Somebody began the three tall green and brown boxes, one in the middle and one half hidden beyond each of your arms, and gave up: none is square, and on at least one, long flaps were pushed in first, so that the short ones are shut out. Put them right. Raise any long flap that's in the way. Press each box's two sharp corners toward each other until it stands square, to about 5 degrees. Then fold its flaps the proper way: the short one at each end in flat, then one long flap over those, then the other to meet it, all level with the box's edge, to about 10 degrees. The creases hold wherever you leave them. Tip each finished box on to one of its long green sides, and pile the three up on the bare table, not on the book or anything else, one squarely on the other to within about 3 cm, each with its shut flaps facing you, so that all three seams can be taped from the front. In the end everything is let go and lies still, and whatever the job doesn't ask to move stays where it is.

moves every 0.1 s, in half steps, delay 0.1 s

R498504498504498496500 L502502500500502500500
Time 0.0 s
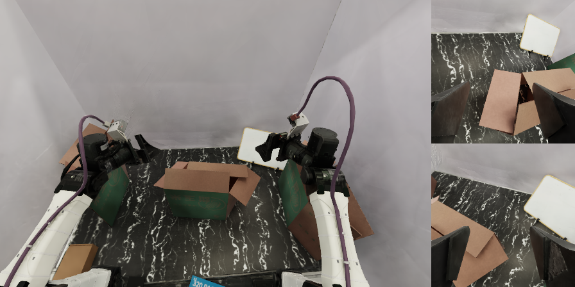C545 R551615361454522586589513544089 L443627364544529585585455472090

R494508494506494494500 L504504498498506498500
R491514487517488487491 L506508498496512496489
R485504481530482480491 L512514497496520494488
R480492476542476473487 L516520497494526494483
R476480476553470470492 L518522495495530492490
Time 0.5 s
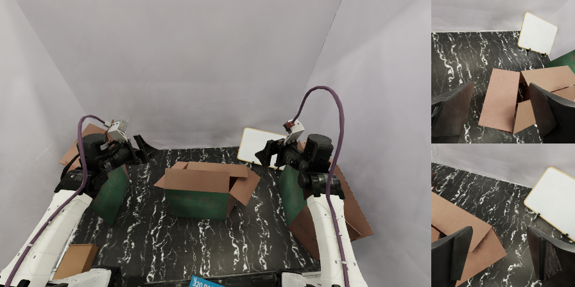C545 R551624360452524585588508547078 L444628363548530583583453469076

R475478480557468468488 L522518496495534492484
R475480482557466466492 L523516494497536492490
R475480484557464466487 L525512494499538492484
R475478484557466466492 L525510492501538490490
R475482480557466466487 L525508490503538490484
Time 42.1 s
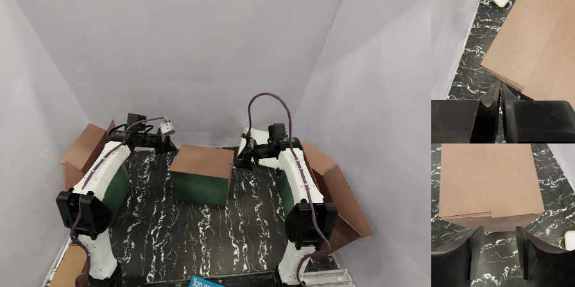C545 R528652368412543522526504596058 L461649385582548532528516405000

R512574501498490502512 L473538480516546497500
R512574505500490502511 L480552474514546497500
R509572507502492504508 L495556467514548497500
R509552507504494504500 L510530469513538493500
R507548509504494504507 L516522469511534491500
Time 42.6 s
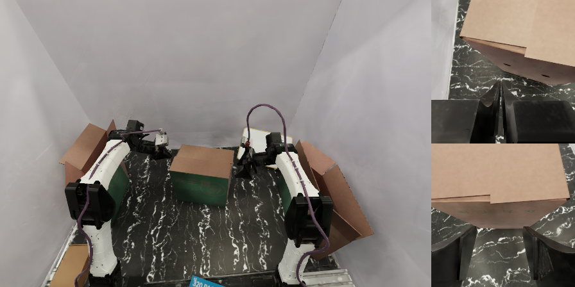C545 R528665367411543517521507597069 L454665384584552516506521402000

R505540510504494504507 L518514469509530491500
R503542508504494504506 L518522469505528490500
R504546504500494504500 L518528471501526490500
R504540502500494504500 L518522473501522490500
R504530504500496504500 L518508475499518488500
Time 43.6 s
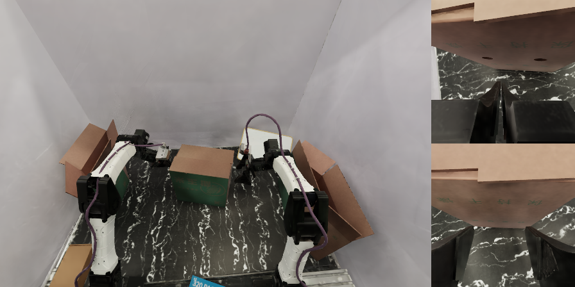C545 R528673368411542515518503598076 L454676382584554504487527405000

R502526500498496504500 L522496478493512487500
R502522500496496504500 L522492480493508485500
R502518498496496504500 L522480482497506486500
R502514498496498504500 L521468484499506486500
R502510496 L522468482499506486500
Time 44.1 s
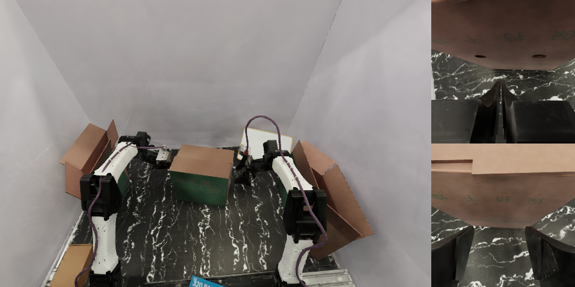C545 R528675369411543514517503598076 L454680381584555501484525405000

R502508496 L522468482499504486500
R502510496 L521468486499504486500
R502510496 L517472489499502488500
R504508496 L511476491499502492500
R504504496 L506480494
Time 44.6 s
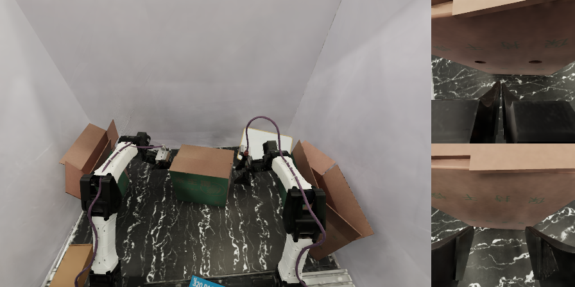C545 R528676369410541513516504599076 L455678380587550499484524404000

R502502496 L502484498
L500486502
L500490502
L500494502
L500496502
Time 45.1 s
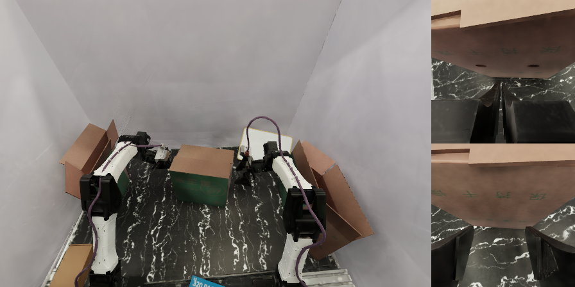C545 R528676368410541513516505599076 L456677380587549498485524404000

L500496502
L500496500
L500496500
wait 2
L500504502
L500506502
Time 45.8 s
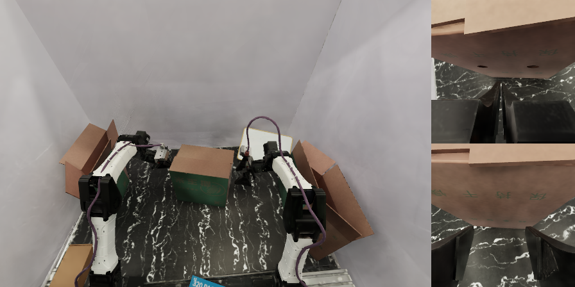C545 R528676368410541513516505599076 L456675379587549499484525405000

L500506502
R496498502 L504506500
R492498501 L508506501
R482498503 L518504497500500502500
R475498506 L526504496
R465496507502498500500 L533504495500496502500
R459492509 L533508493
R463492511 L526510496496494502500
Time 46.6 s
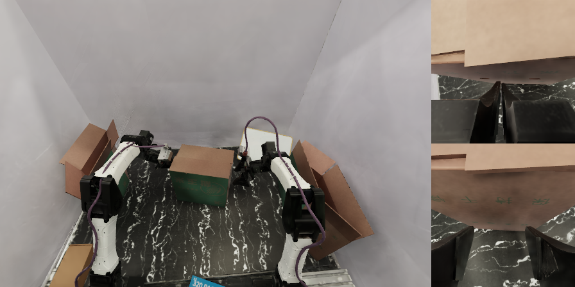C545 R525677368409541512516507599076 L462674378587548498483528406000

R469492512 L522512502498494504500
R475492512 L520516500496496502500
R475492508506498496500 L518512495494498502500
R477478506506498496500 L517496493
R477464506506498494500 L517484493
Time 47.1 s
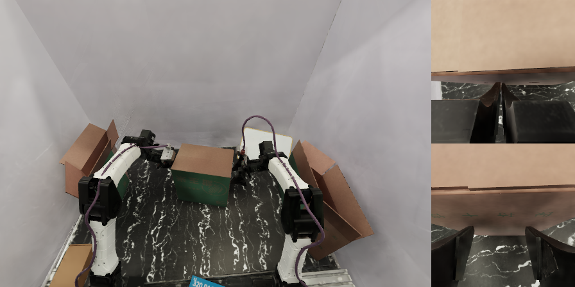C545 R524676369409540512517508598076 L462674379587550501485529405000

R477440506506498494500 L517458491
R477418506508496497500 L517438491
R477410508514496497500 L519440489496500498500
R477418508516494497500 L519456487494500498500
R475438512524492496500 L519484487494500496500
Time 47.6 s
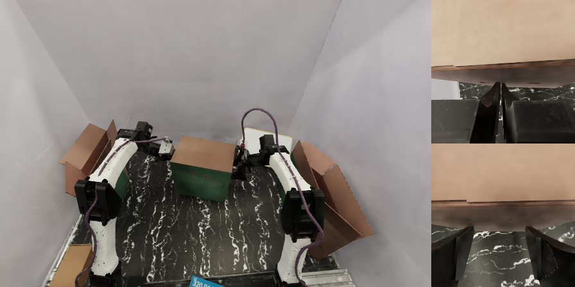C545 R524667371410542514518505598076 L462662381586550506486536408000

R473444518535492495500 L521484494502498494500
R472454526545490493500 L520482500513498493500
R470454530555488492500 L520480504521498492500
R471450536563486493500 L519478508525498492500
R471448536567486495500 L521482514527498490500
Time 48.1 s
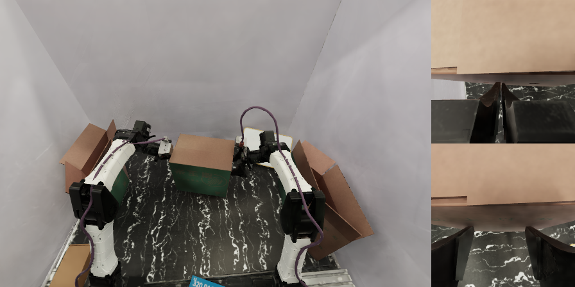C545 R523665374412543517516493598076 L462659382586549513488543411000

R471446536569486495500 L521492520529498490500
R469442534571486496500 L518498522529498490500
R469440534573486496500 L518502525531498492500
R467440534573486496500 L518500529535496493500
R467444536573484496500 L516502529537496493500
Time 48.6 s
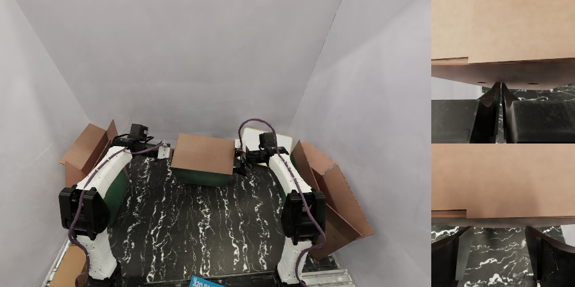C545 R523666379412541525512469594076 L462659384587544522492558419000

R467446536575484496500 L516504529537496493500
R467448538574484498500 L516504529539496493500
R467452536574486498500 L516506531539496493500
R467450536574486498500 L516510531541496493500
R467450536576486498500 L516510531543496493500
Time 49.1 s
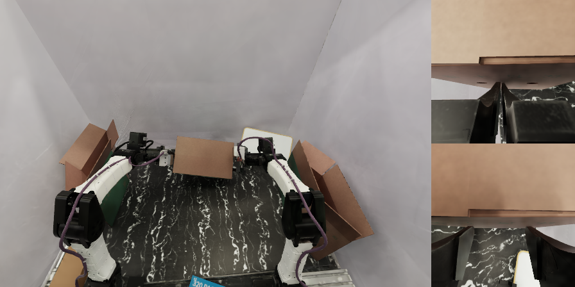C545 R523671385412536530507446584076 L461662387587537533495572431000

R467450538576486498500 L516512531542496495500
R467452538578486498500 L514510529544496495500
R467456540576486500500 L516508529546496496500
R465466539574486500500 L516508527546496496500
R465472539572486500500 L516510525546496496500
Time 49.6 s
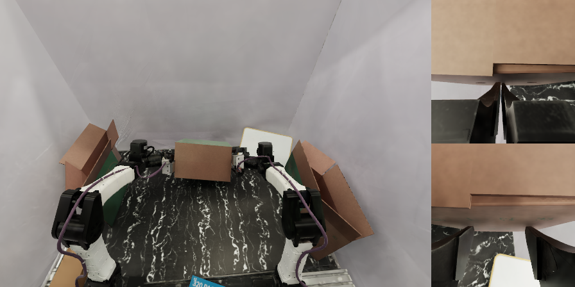C545 R523672390411528537503423564076 L461668391586529543498585448000

R465480539570486501500 L516514525546498498500
R465482535568484501500 L516522527546498498500
R465482531568484501500 L514530529546496498500
R466482529568482501500 L512546529546496500500
R468480526570482501500 L510550525544496501500
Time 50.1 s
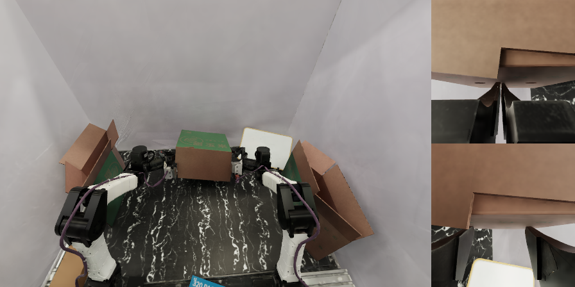C545 R522679398411518541500409542076 L460670395585516551500595469000

R470482528568482503500 L510550529544496501500
R472484528566482503500 L508548529544496501500
R472482528558484503500 L508548529536498501500
R472472530550486502500 L508548525526498500500
R474456528544488501500 L506540523520500500500
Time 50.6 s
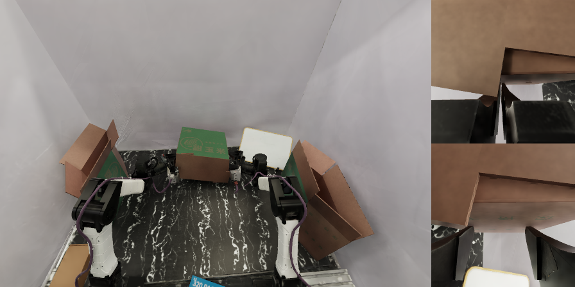C545 R521689403409510539499403523076 L460678401583508555499599488000

R474450524540490501500 L506532521516500499500
R473450518536490501500 L507528519512500499500
R473454514532490503500 L507528517508500499500
R471456512530490502500 L505530514
R471460510528490502500 L505532514
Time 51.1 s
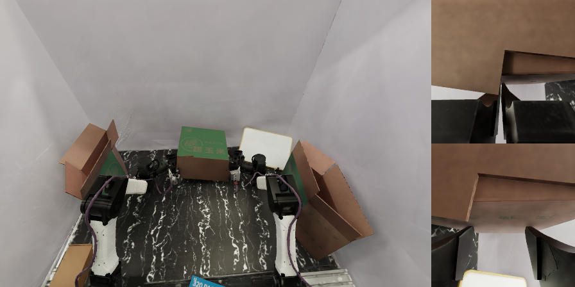C545 R521691408409507540499401516076 L460681404583504556499600494000

R471462508526490502500 L505536514
R471460506524492502500 L505534512
R472454504524492500500 L505528508
R474452504522492500500 L508524505
R474452504522492502500 L508522503
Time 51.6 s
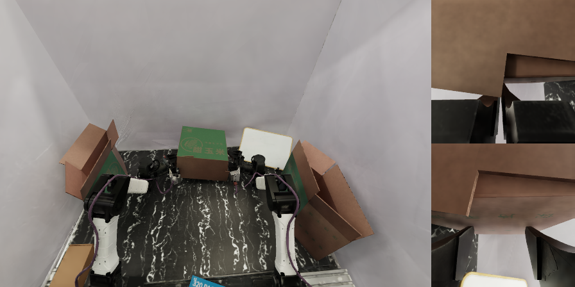C545 R521692408408507539499401515076 L459683405583504556499600494000

R474452502520492502500 L508524503
R474454502520492502500 L508524503
R474458500518492501500 L508524501
R476466496516492501500 L510518499
R477480492510494501500 L512504495
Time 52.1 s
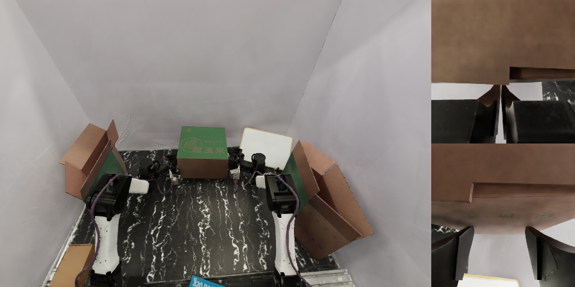C545 R521687411408503539500400507076 L459687406582504557499600494000

R479494488504494500500 L512494495
R479502488500494500500 L512490495
R479506488498494500500 L512490495
R479508488496494500500 L512490495
R479508488496494500500 L512490495
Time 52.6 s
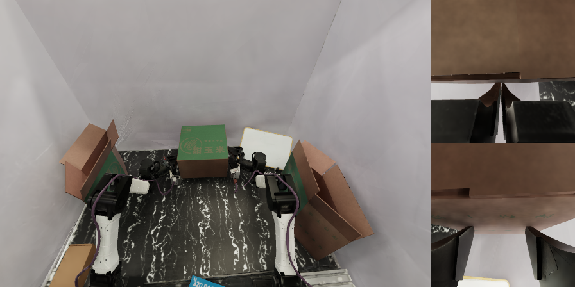C545 R521685411408502539500400504076 L459687406582504557499600494000

R479510488496494500500 L512490495
R479510488496494500500 L512490495
R479516488494494500500 L512496495
R479524488494494500500 L512502495
R479540488492494499500 L512514495500504500500
R479556488490494499500 L512526495498504500500
R479564488488494499500 L512530495
R479562488488494499500 L510528495
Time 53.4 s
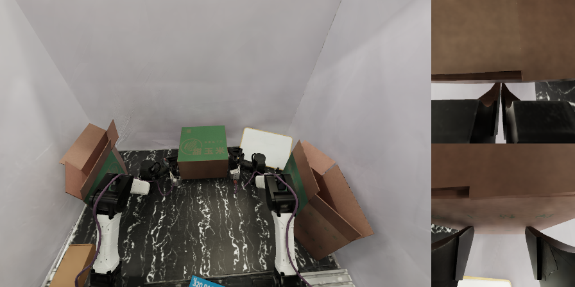C545 R521689411408502539500400504076 L459692406582506557499600492000

R481548488490494499500 L510514495
R485534489494494500500 L508502495504504498500
R491522489494494500500 L502492494504504498500
R497516490494494500500 L498488494506504498500
R507514491494494500500 L488488495504504498500
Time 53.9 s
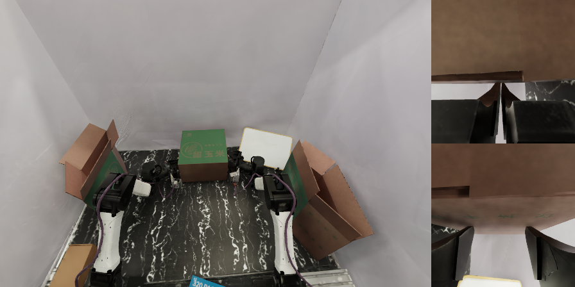C545 R520693410408502539500400505076 L458696406582507557499600490000

R517514491494496500500 L481488492504504498500
R520514496492498499500 L483490493504506498500
R530514500492502499500 L481490490504506498500
R540514507492506499500 L479492490
R547516510492508499500 L475492492
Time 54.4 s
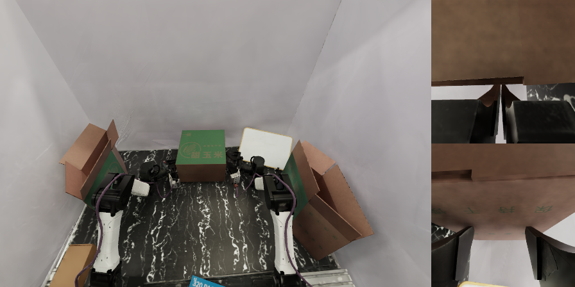C545 R519693407405502532499400505076 L457695406583506556499600491000

R553516514492510499500 L470494494
R551514518492512499500 L470496496
R555514520492516499500 L466496497
R556516522492516499500 L464498499
R556516522490518499500 L462498501500494500500
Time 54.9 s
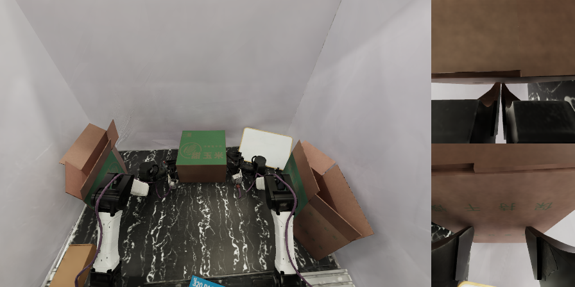C545 R520692406404502528499400504076 L457694405585505552499600492000

R554516524490518499500 L464498501500492500500
R550518526490520499500 L466500503500492500500
R552518526490520499500 L466500503500490500500
R552518526490520499500 L466500503500490500500
R552518528490520499500 L466502503500490500500
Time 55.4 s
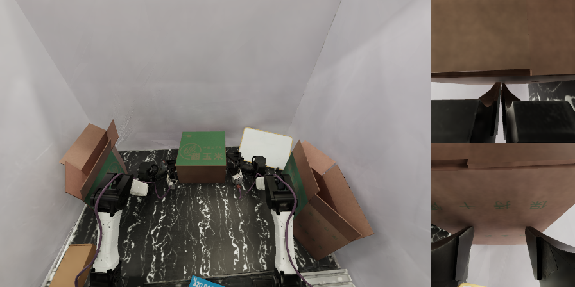C545 R520692406404502527499400504076 L457694404586504551499600494000

R546518526490520499500 L468504503498490500500
R534514521490516499500 L474506502496492500500
R519512514492512499500 L486502503496494500500
R507508509494508500500 L496498502
R502504502 L500494502
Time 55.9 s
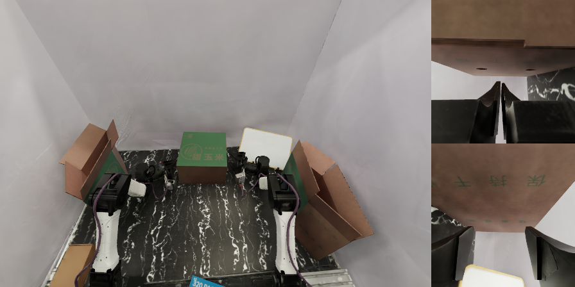C545 R526695409406504534499400508076 L453695404584504554499600493000

L500494502
R498498498 L500494502
R496498496 L500492502
R496498496 L502494502
R496498496 L502494500
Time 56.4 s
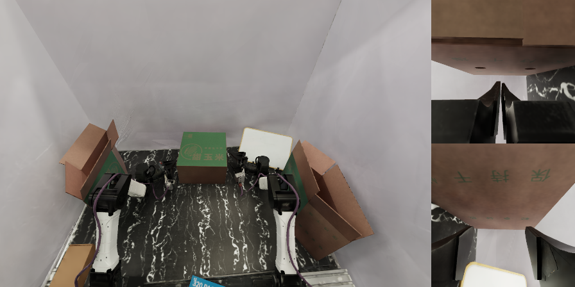C545 R526695409407504536499400509076 L452695405584505555499600492000

R498496496 L502494500
R498496496 L502494500
R498494498
R498492498
R500492500
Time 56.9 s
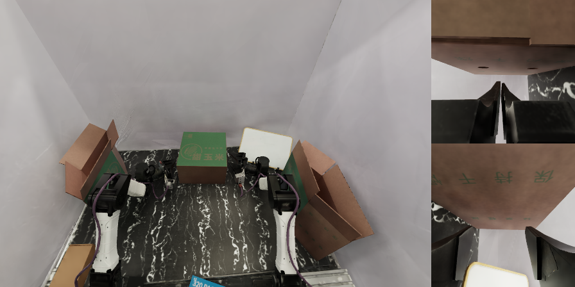C545 R526696409407505536499400510076 L452694405584505555499600492000

R500492500
R500492500
R500492500
R500492500
R501488492 L499496490
R501484482 L498492480
R507472464500504504500 L495484458496496494500
R510456453500506506500 L496474444493494487500
R516440451493514513500 L497466442488488479500
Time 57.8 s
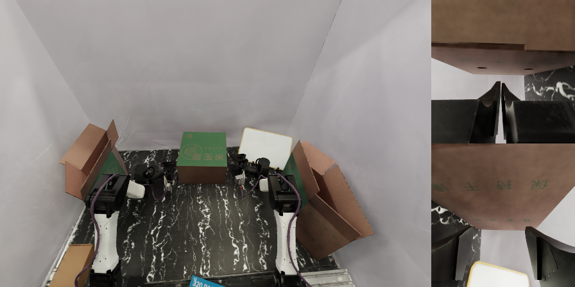C545 R526695403407505536499401512076 L452695399583506555501599487000

R522428456486520519500 L496462448482484471500
R529422464480528523500 L500462454479480464500
R535424467476532526500 L504466454475478460500
R538428471472534528500 L503468458473476458500
R540434471470534530500 L499468460473474458500
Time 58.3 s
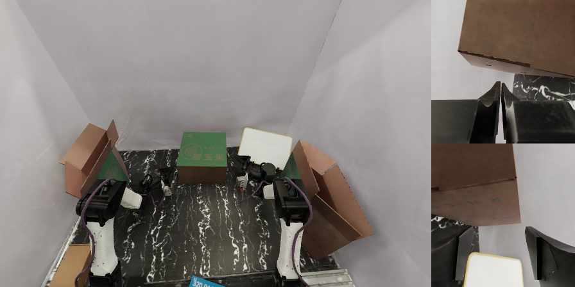C545 R529681393412500547511403520076 L452690388577502564521594472000

R544440471468536530494 L497468464473474458500
R546444472468536530494 L495470465471472456500
R550448472466536529494 L497472468471472456500
R552456472461536531500 L496476470469472455500
R556466472457536533500 L496478472469472455500
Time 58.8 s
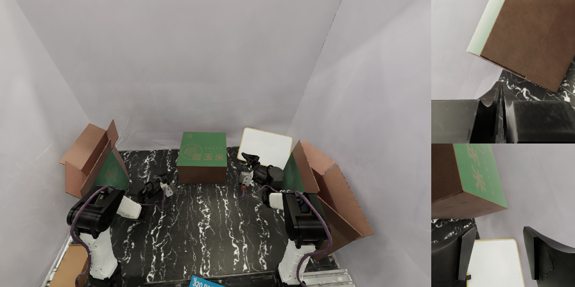C545 R536666384422495563529409528070 L453686380567499574547579459000

R558474470455536533500 L494484471467472457500
R560480471455536533500 L494494471465472457500
R563484469453536532500 L496502470461472459500
R563488469453536532495 L498506470461472459500
R565492469451536532495 L499508468459472459500
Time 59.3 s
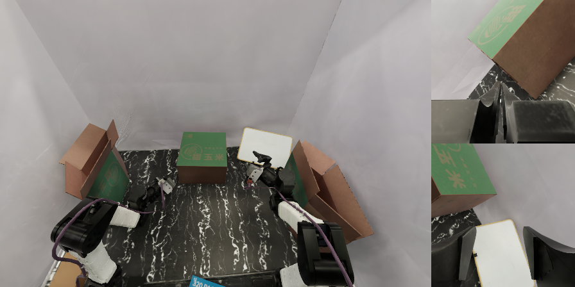C545 R545652375437494577549420534069 L454680373555498583570556455000

R567496467451536534495 L497508464459472459500
R569500467449536534500 L497512462457472459500
R569498469449536534500 L497514456457472461500
R568488471451534534500 L498516454455472460500
R568478471455534535495 L498520446455472462500
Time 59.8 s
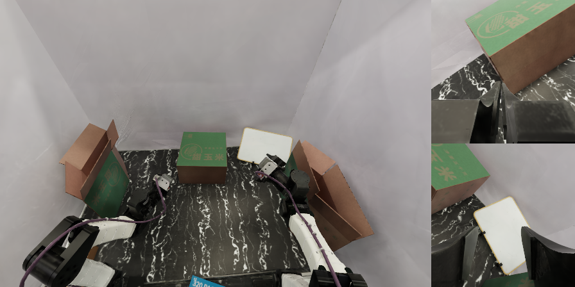C545 R556644366453502588567436537064 L456675364544502590586527457000

R569474467457534535495 L499520442453470462500
R567478465457534535495 L499522434453470462500
R565478465457532535500 L500526430451470464500
R563480465457532537500 L498524426451470466500
R563482465457532537500 L498522424451470466500
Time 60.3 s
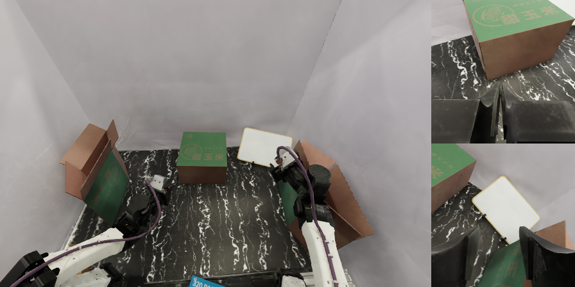C545 R568633358471512595583454531058 L459671350534513593594494466000

R559486463457532537495 L500514424453470466500
R555486462459532537495 L502500426456468466500
R538502475468522530500 L498500452468472477500
R538510479468522530500 L496500450468472479500
R542516481463522531500 L494500445466470477500
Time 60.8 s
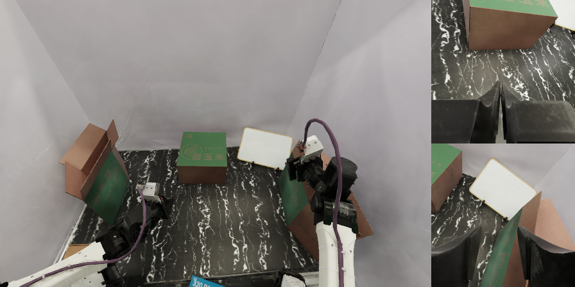C545 R577626350484523596593472522054 L461670335528527592593469481000

R535510489470520526500 L495498458473476484500
R539502487472522526500 L500486448474476478500
R540508481470522530500 L496488446470472476500
R548510480467526532495 L501488436466470473500
R550514480469526532495 L503484438468472473500
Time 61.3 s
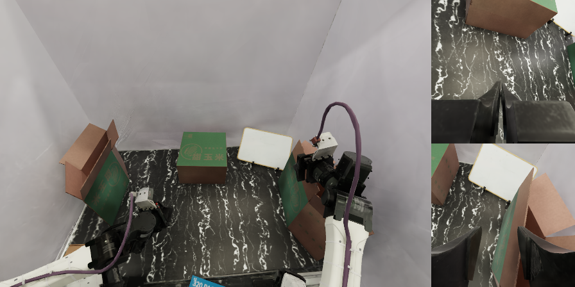C545 R585623345495535593598486511053 L464667322526539588587451496000

R533522485474520530500 L494492453473470480500
R527526488476518526500 L489502465477472486500
R523522492478514522500 L492506473481476492500
R522518498482514521500 L494504479484478495500
R524514500485512517500 L495498486488482495500
